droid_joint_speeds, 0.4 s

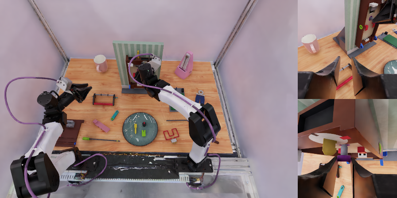R joints 39 103 82 -5 21 43, 443 -3 226, 88 24 -41, 1 -87 -50, 25. L joints 15 59 28 36 51 -3, 331 252 256, 80 -60 4, -60 -80 0, 24. Camera -120 -49 917, 50 -1 -86, 1 -100 2

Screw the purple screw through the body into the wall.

[-0.02, 0.04, 0.05, 0.00, -0.02, -0.01, 1.00, 0.00, 0.00, 0.00, 0.00, 0.00, 0.00, 0.72]
